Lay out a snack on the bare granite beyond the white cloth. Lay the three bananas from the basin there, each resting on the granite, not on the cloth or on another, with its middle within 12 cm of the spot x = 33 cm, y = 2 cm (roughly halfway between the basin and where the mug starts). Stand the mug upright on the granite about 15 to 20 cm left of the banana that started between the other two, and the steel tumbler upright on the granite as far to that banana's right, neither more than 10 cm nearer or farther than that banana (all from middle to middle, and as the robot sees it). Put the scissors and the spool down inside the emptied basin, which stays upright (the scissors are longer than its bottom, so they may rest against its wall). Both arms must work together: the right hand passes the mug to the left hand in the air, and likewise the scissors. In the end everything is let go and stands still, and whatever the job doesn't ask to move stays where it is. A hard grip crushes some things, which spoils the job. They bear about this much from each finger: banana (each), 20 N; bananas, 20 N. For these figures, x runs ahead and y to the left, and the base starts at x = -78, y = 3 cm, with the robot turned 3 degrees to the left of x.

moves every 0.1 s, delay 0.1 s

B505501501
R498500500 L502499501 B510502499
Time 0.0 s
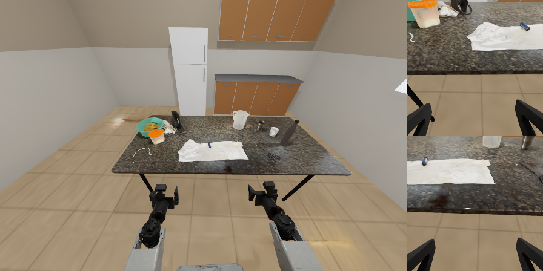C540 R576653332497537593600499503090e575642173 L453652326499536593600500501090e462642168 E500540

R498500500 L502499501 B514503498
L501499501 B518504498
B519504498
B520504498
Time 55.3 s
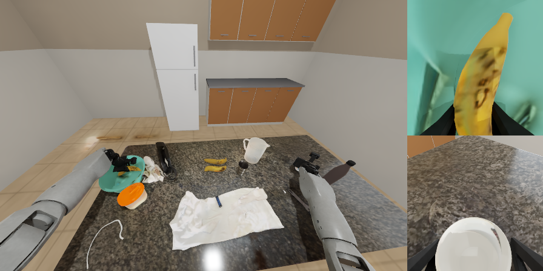C541 R685670375560547564573500432076e612645239 L366684368510597523520520404034e384607252 E500540

R500500499500500500494
R500500499500500500495
R501499500500500500495
R501500500500500500507 L500500500500500500507
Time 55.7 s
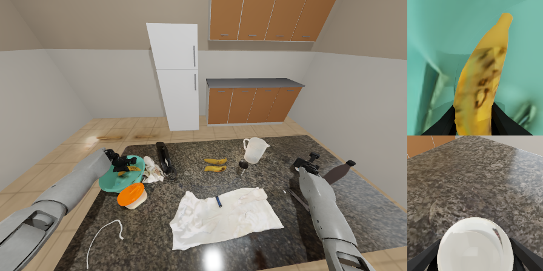C541 R685670375560547564573500432072e612645239 L366684368510597523520520404033e384607252 E500540

hold
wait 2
R495494500500498500500 L500498500
R490488499500497500500 L500496500
R482479499500495500500 L500486499
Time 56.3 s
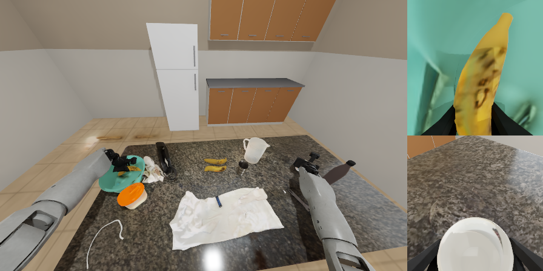C541 R684669375560547565573500432072e612645238 L366684368510597523520520404033e383606252 E500540

R477474499500493500500 L499477497
R475474498500492499500 L500467496
R476476497500492499500 L494460495
R480481496500494500500 L493460495
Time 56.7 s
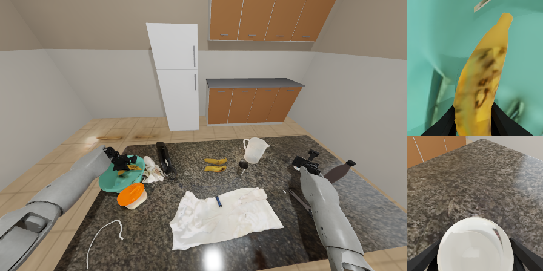C541 R676662373554547570579499439072e612646233 L369677367510597521519519404033e381604250 E500540

R479484495500494500500 L495462495
R476485494500494500500 L498462494
R476486493500494500500 L498462494
R475489492500494500500 L502461493
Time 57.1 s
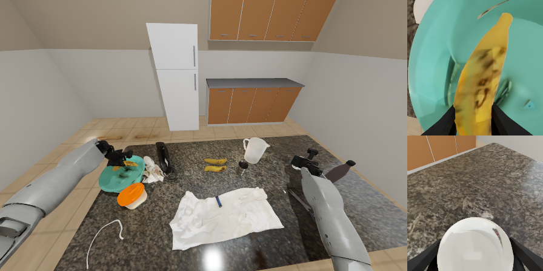C541 R667656371549547574584499445072e613647227 L369663365510597521519519404033e376599246 E500540

R473490492500493500500 L506462491
R474490492500493501500 L510464490
R474492490500494501500 L517473487
R474492489500494500500 L523481483
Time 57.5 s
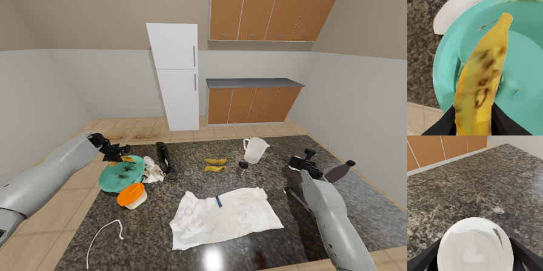C541 R658653368542547578588500453072e613648221 L372649363510597523520521404033e372594242 E500540

R475493489500494500500e509497480 L527487482
R477494490499492500500e515494480 L529493481
R479494491499491499500 L530495482
R484492491500492499500 L530498482500501500500e497501488
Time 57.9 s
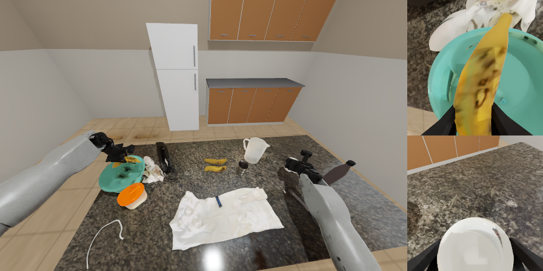C541 R648652364535548581592501460072e615647215 L382645358510597522520520404033e369591238 E500540

R484493491500491500500 L531499483e498503490
R484494492500490500500e523487482 L532501482
R487494492500490499500e526485482 L533501482
R488493493500490498500 L533500483
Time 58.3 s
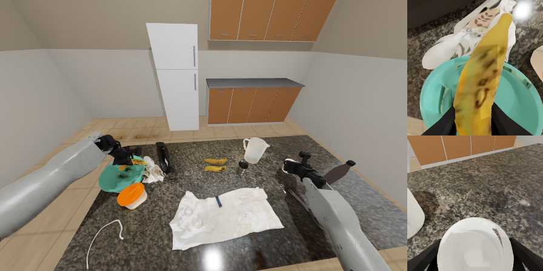C541 R641650360524548584596501472072e621645208 L395644353510597523520521404033e368592234 E500540

R487491494501490499500 L532501484500501500500
R486492494502490500500 L531500485
R487493493502490500500 L532500486
R487493493501490499500e523482487 L535501487
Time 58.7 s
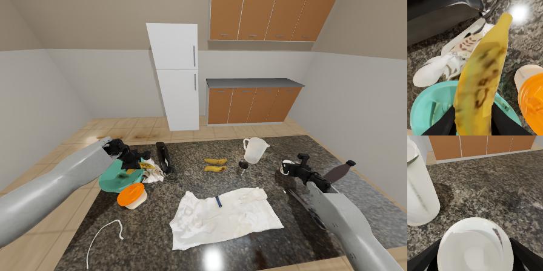C541 R635650357511549587599500487072e629639202 L410645346511597522518520404033e368593232 E500540

R487492493501491499500e523482489 L535500489
R487491494501490499500 L537500491500501500500
R485492493501490500500 L538501492
R486494493501490500500 L537499494
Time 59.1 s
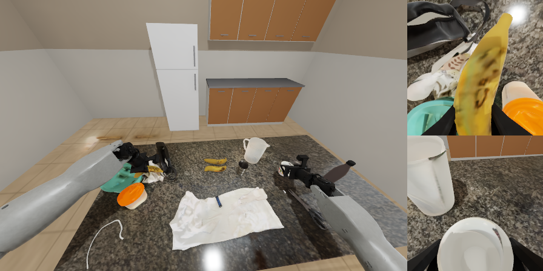C541 R629649354499549587600500501072e636633198 L423646342509597522518520404033e370596233 E500540

R487493494502490499500 L539497497
R487492494501490499500 L539498498500501499500e516520513
R487492493501490499500 L538498499e518521514
R487492494502490500500 L540500500
